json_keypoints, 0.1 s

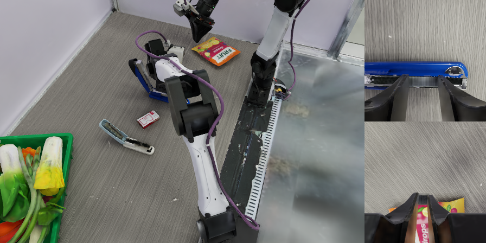R 276 -334 139, 34 50 -80, 81 -58 -2, 11. L 292 -138 47, -1 -61 -79, -100 -5 5, 33. Camera 4 561 868, 20 -57 -80, -94 -34 0
{"right": {"points": [235.3, -393.4, 235.0, 263.3, -324.8, 139.3, 288.8, -343.1, 138.8]}, "left": {"points": [293.6, -65.0, 141.5, 266.1, -139.9, 48.1, 318.9, -137.0, 45.2]}}

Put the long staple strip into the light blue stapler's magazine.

{"right": {"points": [235.3, -393.4, 234.9, 265.6, -326.4, 139.2, 286.5, -341.4, 138.8]}, "left": {"points": [295.1, -66.8, 160.4, 272.4, -146.2, 70.0, 321.1, -143.7, 68.7]}}
